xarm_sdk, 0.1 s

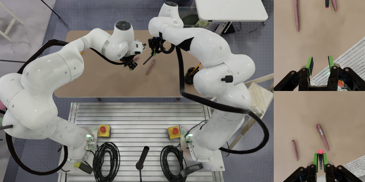R 532 -103 122, -19 20 -96, -71 -70 0, 10. L 393 66 171, 0 0 -100, -66 -75 0, 36. Camera -146 5 1041, 40 1 -92, 0 -100 -1
right.set_servo_cartesian([532.3, -103.4, 122.2, -180.0, 16.0, -45.2])
right.set_gripper_position(107)
left.set_servo_cartesian([392.9, 66.1, 171.0, -179.9, -0.1, -41.4])
left.set_gripper_position(379)

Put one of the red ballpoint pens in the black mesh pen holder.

right.set_servo_cartesian([505.1, -147.3, 147.0, -180.0, 2.6, -47.2])
right.set_gripper_position(0)
left.set_servo_cartesian([403.2, 63.2, 165.0, -180.1, 0.4, -41.0])
left.set_gripper_position(378)
